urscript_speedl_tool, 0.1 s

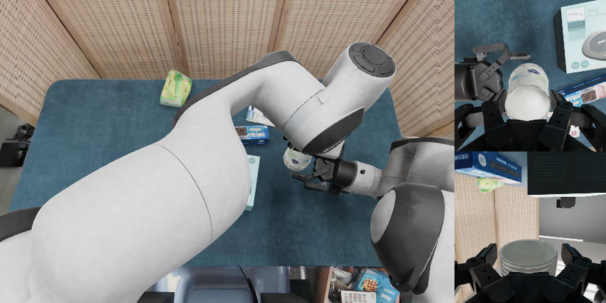R 208 689 246, -95 0 31, -31 0 -95, 85. L 207 603 247, 1 100 0, -94 1 33, 58. Camera 857, 1 93 36, 100 -1 0

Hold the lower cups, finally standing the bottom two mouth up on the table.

speedl(in_tool([0.000, 0.000, 0.000, 0.00, 0.00, 0.00]), a=5) # right
rq_move(0) # right
speedl(in_tool([0.000, 0.000, 0.000, 0.00, 0.00, 0.00]), a=5) # left
rq_move(81) # left
